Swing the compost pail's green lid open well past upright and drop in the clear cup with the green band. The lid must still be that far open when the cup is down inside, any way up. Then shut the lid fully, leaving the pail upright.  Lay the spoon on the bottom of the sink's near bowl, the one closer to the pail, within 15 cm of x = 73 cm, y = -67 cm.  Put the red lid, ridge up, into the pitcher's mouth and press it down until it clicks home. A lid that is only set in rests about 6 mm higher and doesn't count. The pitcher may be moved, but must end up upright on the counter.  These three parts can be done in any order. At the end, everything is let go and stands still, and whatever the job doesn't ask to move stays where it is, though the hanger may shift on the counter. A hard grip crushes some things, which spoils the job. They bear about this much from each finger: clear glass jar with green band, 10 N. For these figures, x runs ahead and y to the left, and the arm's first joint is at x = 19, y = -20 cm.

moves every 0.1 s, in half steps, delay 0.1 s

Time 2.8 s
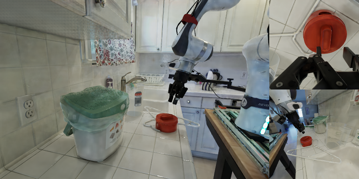C512 R552558420470595489526496403046e621406386

R494514502507498503500
R494518506506498501500
R491520511
R487520513
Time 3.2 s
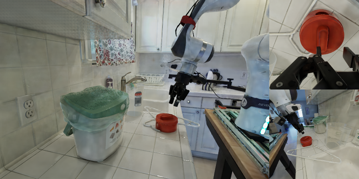C512 R552561418469594489526497404046e619406386

R487518513
R488514515
R490508514
R490502514
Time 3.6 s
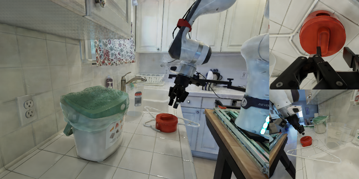C512 R552563419470595490526498404046e615407386

R491500511
R490498509
R491498508
R494498509
